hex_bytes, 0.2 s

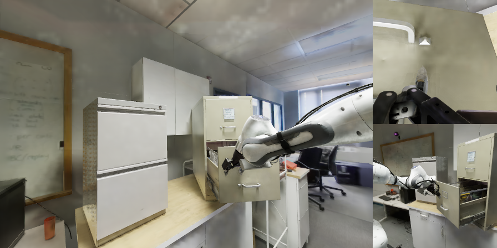R 239 258 761, -16 82 56, -97 -3 -23, 84. Camera 538, 0 -3 100, 100 2 0

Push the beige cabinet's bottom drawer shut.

6F37BC8C98167DC8040F2
